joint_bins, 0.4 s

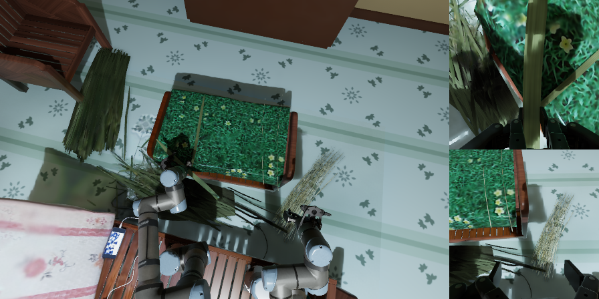R joints -72 -54 -112 -78 83 16, 372 -293 625, 46 1 -89, 1 -100 -1, 88. L joints -63 -76 -124 -53 82 -37, 472 293 438, 34 2 -94, 83 -47 29, 26. Camera 238 12 1696, 30 8 -95, 24 -97 0

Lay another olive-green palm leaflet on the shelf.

128 128 128 128 128 128 255 132 167 77 156 121 82 1
